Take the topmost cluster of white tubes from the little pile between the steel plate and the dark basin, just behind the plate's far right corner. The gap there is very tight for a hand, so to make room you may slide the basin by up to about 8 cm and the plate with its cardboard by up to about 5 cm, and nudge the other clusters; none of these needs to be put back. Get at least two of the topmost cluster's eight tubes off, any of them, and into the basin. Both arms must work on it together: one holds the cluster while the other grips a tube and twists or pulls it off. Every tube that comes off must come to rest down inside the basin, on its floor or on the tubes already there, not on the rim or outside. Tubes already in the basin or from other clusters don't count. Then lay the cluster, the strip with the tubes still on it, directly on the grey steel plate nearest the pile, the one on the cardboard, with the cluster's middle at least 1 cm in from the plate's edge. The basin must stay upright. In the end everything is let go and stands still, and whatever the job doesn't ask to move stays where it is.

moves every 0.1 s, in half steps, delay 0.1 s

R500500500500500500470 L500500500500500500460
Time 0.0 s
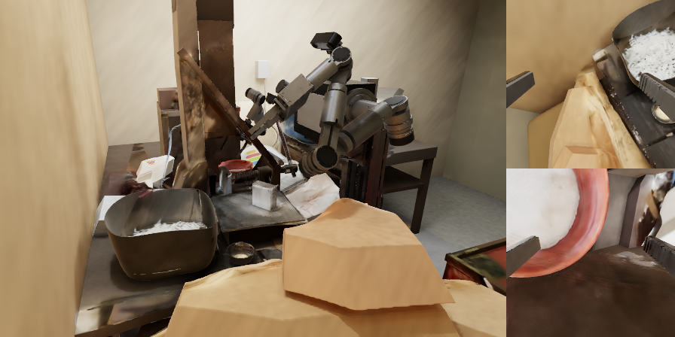C520 R470626653449584482421446472092e513609715 L500553459425561475503541591092e546565449

R499500501500500500470 L501498496501498501460
R499500501500500500480 L501496496501498501460
R500498500500500500493 L501498499500500503460e508496486
L501498499500500503460e508496486
L501498496500498500460
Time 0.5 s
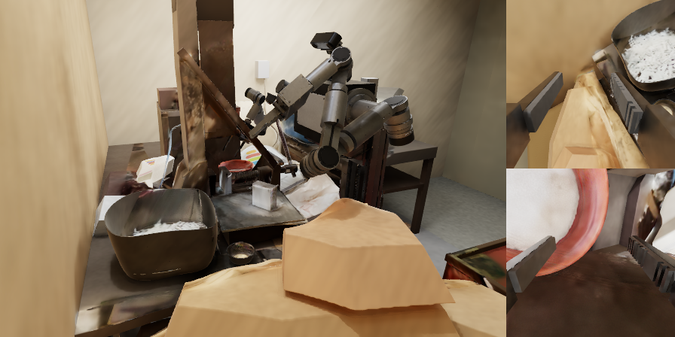C520 R470626653449584482421446473064e513609715 L500553459425561475503541591036e546565448

L500498500500498500472
L500500500500500500485
hold
hold
hold
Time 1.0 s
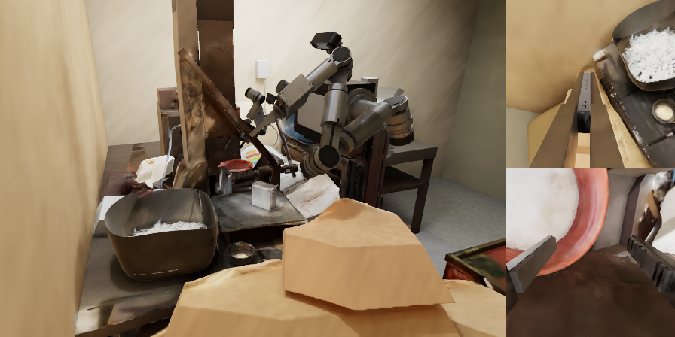C520 R470626653449584482420446473063e512609715 L500553459425561475503541591000e546566448

L487512516501506496500e496510510
L456550555506520486500e483538537
L422598606511536472500e473572572
L405636651517548463500e472592602
L412656684523556463500e482602623
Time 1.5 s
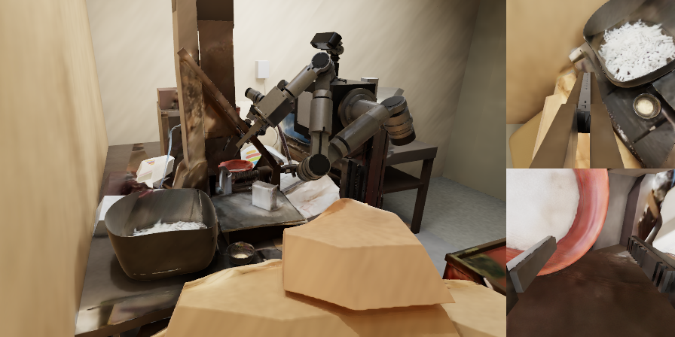C520 R470626653449584483420446473063e512609715 L488567475432573493527533590000e543575459

L432658695524556467500e497596630
L456642688524550473500e507580623
L479612657520540480500e513556600
L493568600513524487500e510532564
L500524540504508496500e506512525
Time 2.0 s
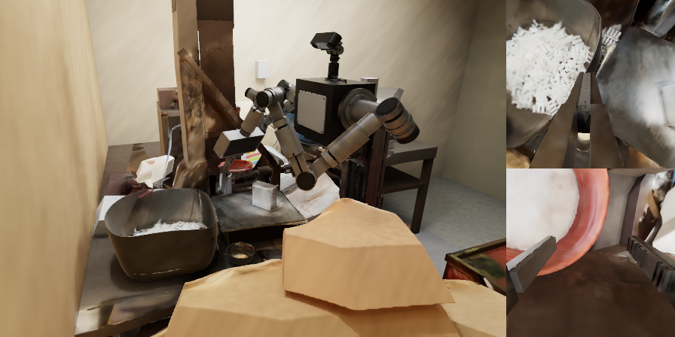C520 R470626653449584483420446472063e512609715 L474603521458584534569506572000e543595487

L500504508
hold
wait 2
L496504504e500500503
L484516521499502499500e497498511
L470532544494506497500e494494523
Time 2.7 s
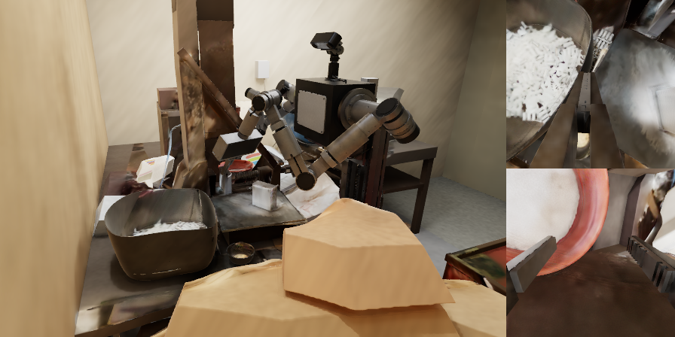C520 R470626653449584483420446472063e512609715 L473605525459584535571505571000e543596491

L460548559489508497500e492490531
L455558568484508499500e490488538
L453568572480512500500e490486544
L456572572476514501500e490484547
L459572566473514504500e492482548
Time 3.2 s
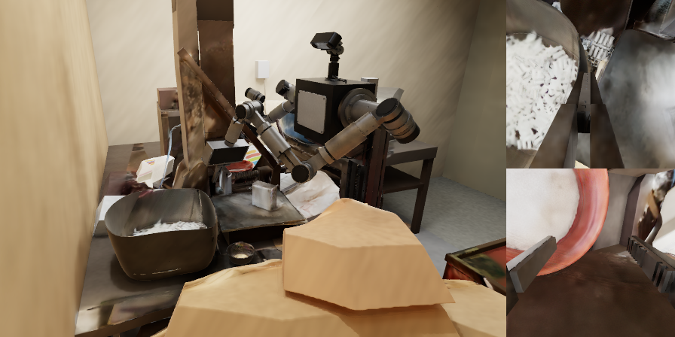C520 R470626653449584483420446472063e512609715 L462621542464589526577513563000e541594500

L462568558473516507500e494484545
L467560547475516508500e496484541
L473548535477514508500e497486534
L480534525482510507500e499488527
L489518514490506504500e499494516
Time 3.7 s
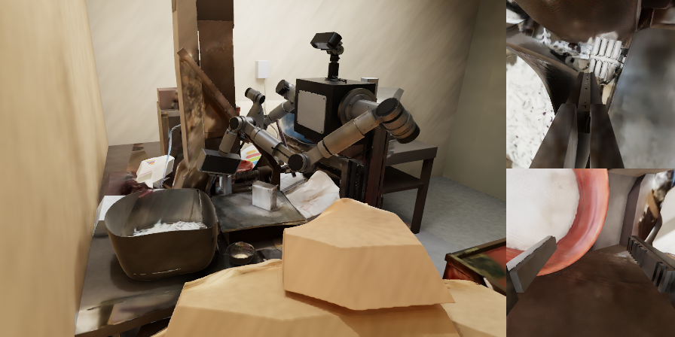C520 R470626653449584483420446472063e512609715 L453637554460591510583531547000e540589511

L497506506e500498506
hold
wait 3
L475508463e492490483
L432514393e477472449
L426506378e476466442
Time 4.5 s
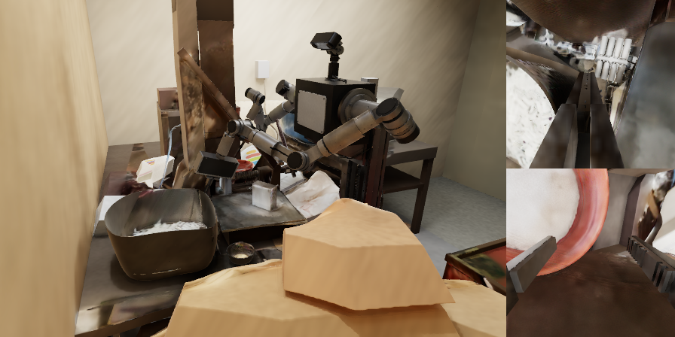C520 R470626653449584483420446472063e512609715 L448640551459591509584533543000e539588511

L462498431e487480470
L492498483
hold
hold
hold
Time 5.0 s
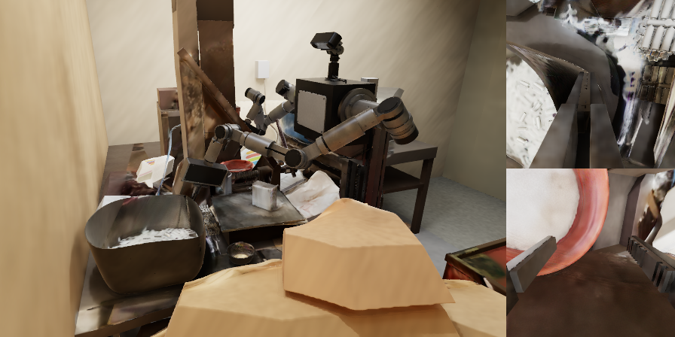C520 R470626653449584483420446472063e512609715 L441641537459591508583534544000e536584504

hold
hold
L521536521499502493500e503502514
L564598558494502477500e507506544
L575604561494502475500e510504549
L538548533499502487500e506504523
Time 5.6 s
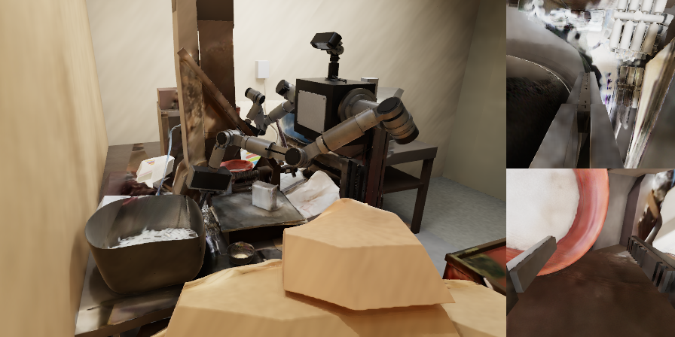C520 R470626653449584483420446472063e512609715 L449653544469595505587526542000e537584509

L507510507
hold
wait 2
L504500501
L508498503
L510500501
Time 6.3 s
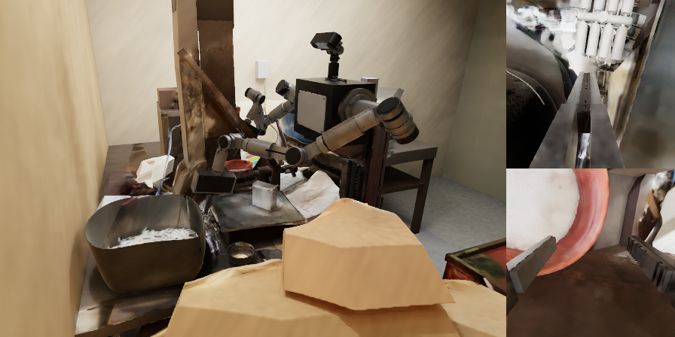C520 R470626653449584483420446472063e512609715 L453657547472596506588523542000e537585511

L510502501
L508502503
L508502503
L511500503
L514500506
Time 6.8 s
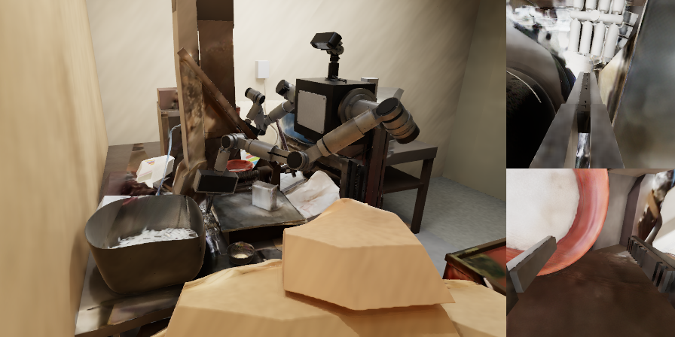C520 R470626653449584483420446472063e512609715 L454656547471595505587525542000e539588510

L518504504
L523504506e507518487
L523502508
L523502508
L524504507
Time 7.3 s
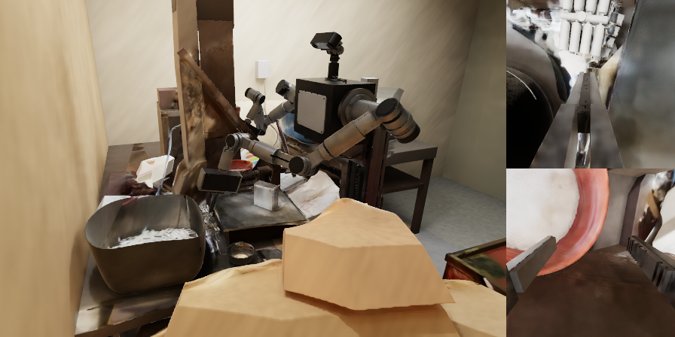C520 R470626653449584483420446472063e512609715 L458655549469595505587526542000e541592508

L524504507
L524504507
L524504507
L517496506
L507488501e506504508
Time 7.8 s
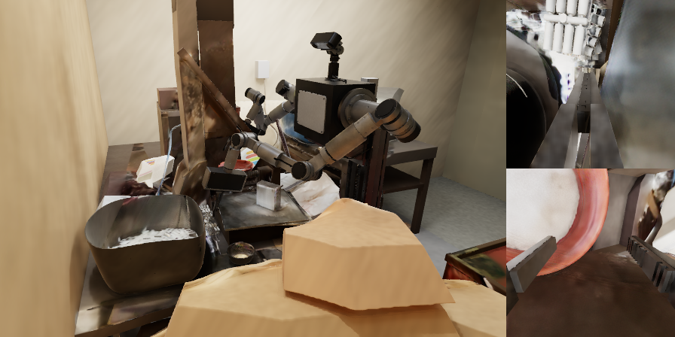C520 R470626653449584483420446472063e512609715 L462655550469595505587526542000e543596508

L494492506507500499500e501500507
L484498513511502500500
L480498514511504500500
L484498510508504500500
L486496506507502499516
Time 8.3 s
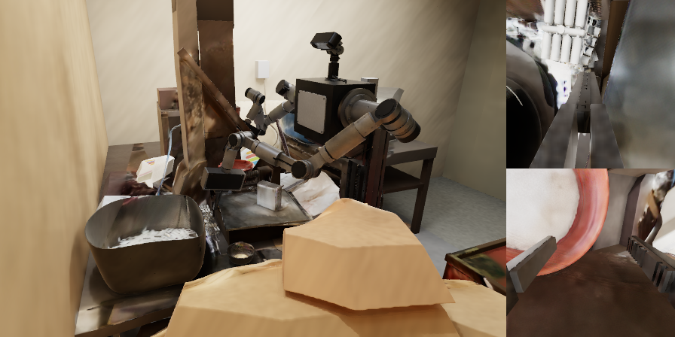C520 R470626653449584483420446472063e512609715 L461654553471595512588521542000e542595509

L484498507508502497516
L483496508508502500511
L486496508507502501500
L487498507506502500500e489486486
L490498504506502500500e490486484
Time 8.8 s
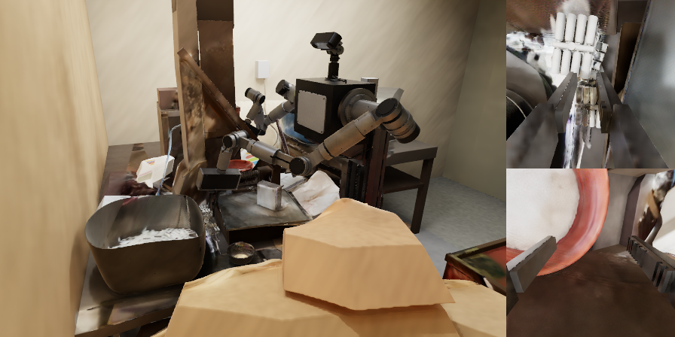C520 R470626653449584483420446472063e512609715 L457654555473594520589517541017e540591508

L489490506506502500538
L483484508508502500538
L482480510511504500527
L482480510510504499514
L489488506
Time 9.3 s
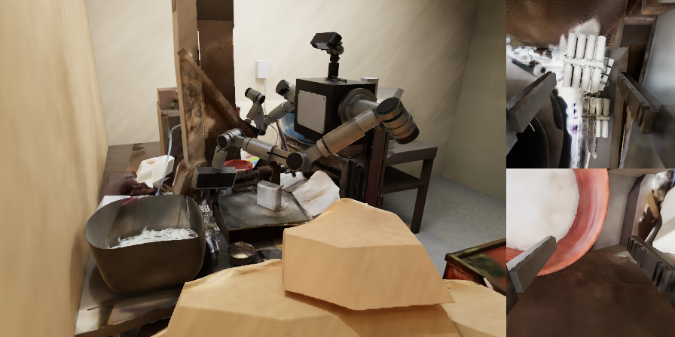C520 R470626653449584483420446472063e512609715 L453651557474592528590514540054e538587507

L494494503
hold
Le499500490
Le499502490
hold
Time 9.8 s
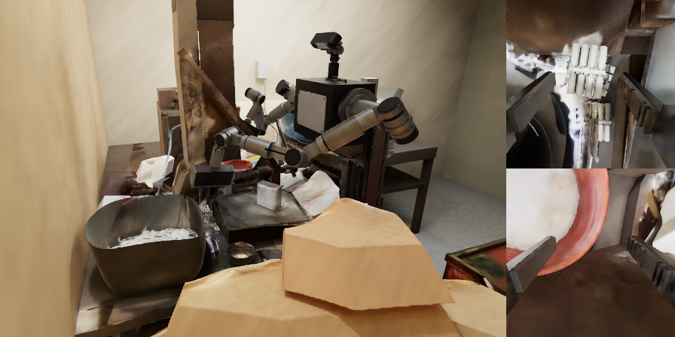C520 R470626653449584483420446472063e512609715 L452649558474592529591513540055e536584507

hold
hold
hold
L499504501e500502500
L493516507e497492508
L487530513e496482518
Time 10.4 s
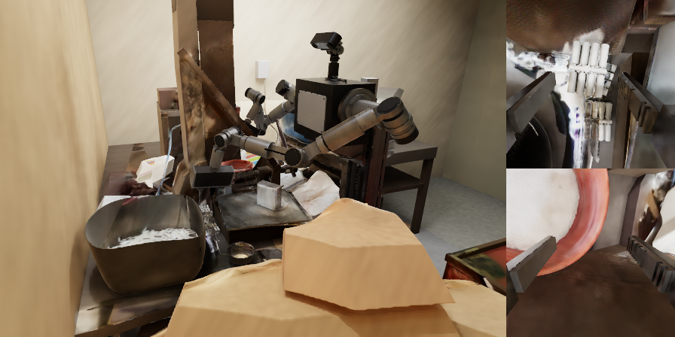C520 R470626653449584483420446472063e512609715 L452651558474592529591513540055e536583507

L486536514e494474525
L489536514e496474527
L494530508e497478523
L497518506e500490511
L499506501e500500503
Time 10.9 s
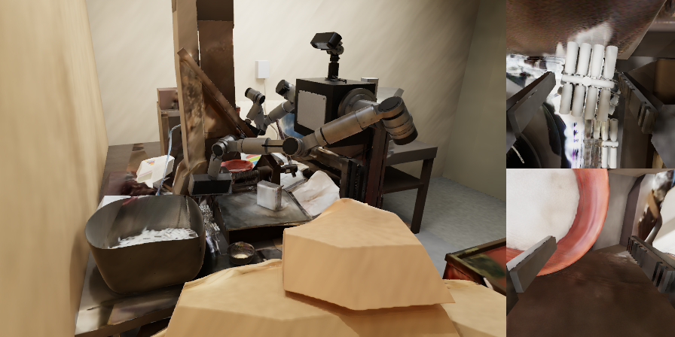C520 R470626653449584483420446472063e512609715 L449660560474592529591513540055e535576514

Le501508496
hold
hold
hold
L500500500500500500485
L499500501501500501485
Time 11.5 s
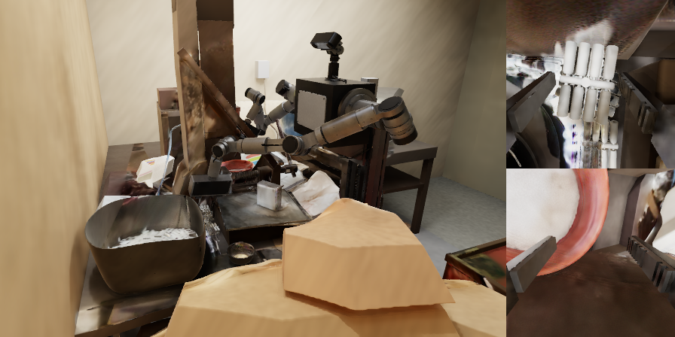C520 R470626653449584483420446472063e512609715 L449660560474592529591513540051e535576514

L500500500500500500492
L501504499500500500494
L499498501501500501494
L501502499500500500494
L500500500500500500504e499494501
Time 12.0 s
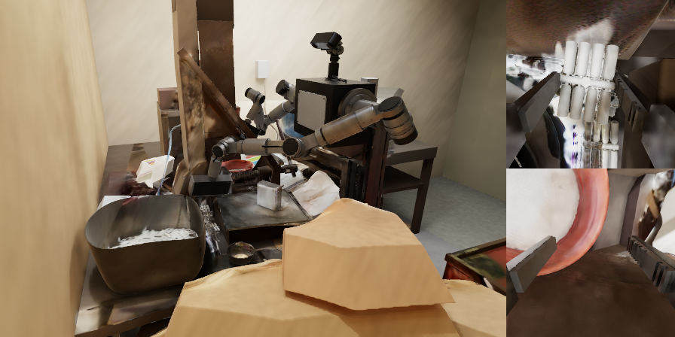C520 R470626653449584483420446472063e512609715 L449660560474592529591513540046e535577513

Le499494501
hold
hold
L501494499497504500500e499494499
L506474492493518501500e496496490
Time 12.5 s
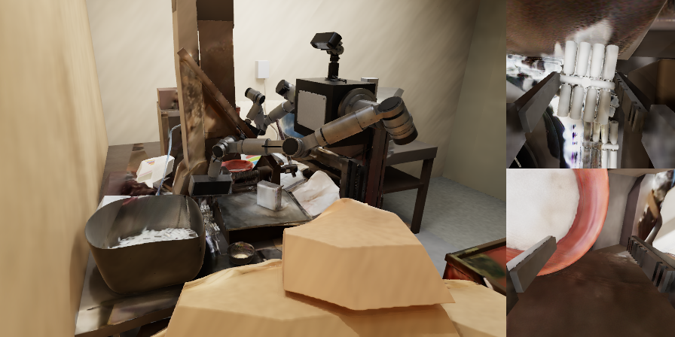C520 R470626653449584483420446472063e512609715 L449660560474592529591513540046e535577513

L516452482484536504500e496504476
L531440472477548503500e496506467
L547436465475556503500e496504465
L555438462473558501500e496506462
L559448460473554499500e496500467
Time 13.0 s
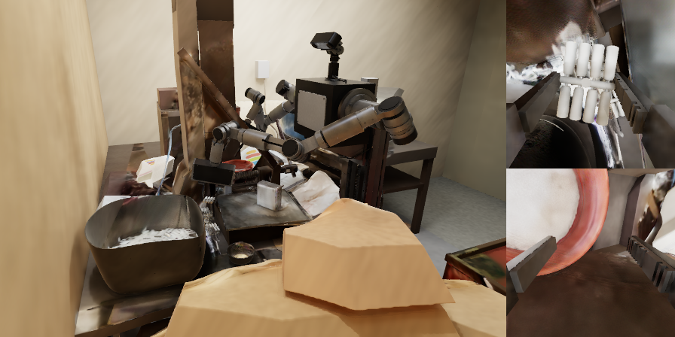C520 R470626653449584483420446472063e512609715 L457646554482596522598520496046e534577507

L551460463479542499500e497500472
L533478476487526499500e499502482
L513494490496510499500e500500494
hold
hold
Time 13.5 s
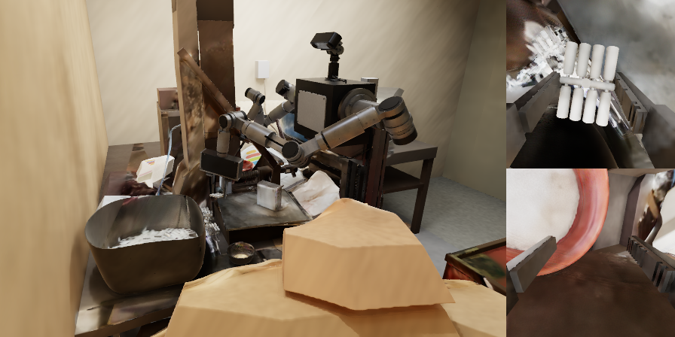C520 R470626653449584483420446472063e512609715 L466639548487598513593516468046e533578501

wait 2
L516506493501504496500e504512493
L554522477507512484500e516540479
L595538453516520473500e530572462
L619542429520526469500e545590455
L624540418520526472500e555592456
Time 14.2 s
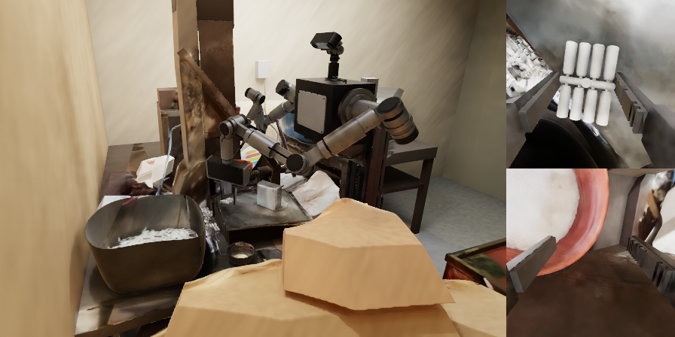C520 R470626653449584483420446472063e512609715 L481643541503598521590507457046e537587496

L609532422518520479500e554576463
L571520446511510486500e537548477
L528510480504502493500e514518492
L504502499
hold
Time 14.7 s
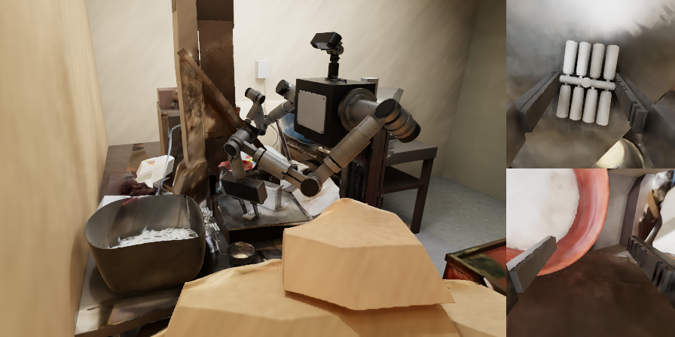C520 R470626653449584483420446472063e512609715 L500649527520593530584499446046e547602489

hold
hold
L500500500500500500517
L500500500500502500517
L500500500500500500509
hold
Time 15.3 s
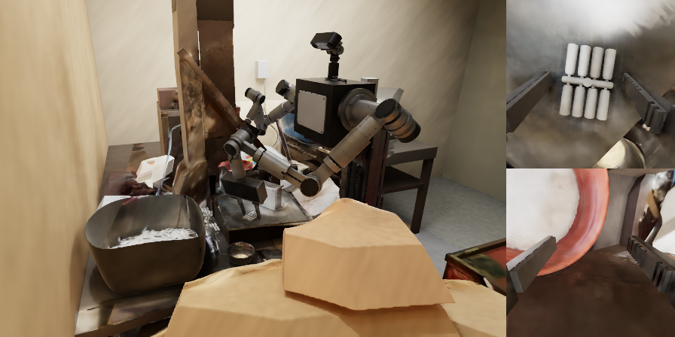C520 R470626653449584483420446472063e512609715 L500649527520593531584500446062e547601489

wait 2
L499498496501496499500e500498497
L492492483501482493500e496492490
L483482469504466484500e489482483
L476472459511452477500e486472475
L473460456514440472500e483466469
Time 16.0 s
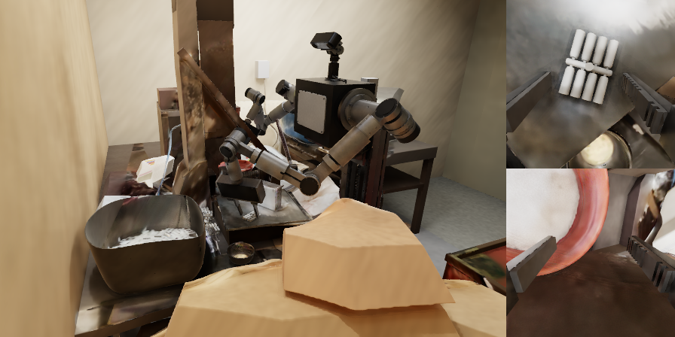C520 R470626653449584483420446472063e512609715 L497646523521590538593494463062e545598486

L467444456518434467500e482458465
L465430462527432465500e480452463
L462416470533434462500e482448465
L460404477537440460500e483444466
L462394484540446463500e487446467
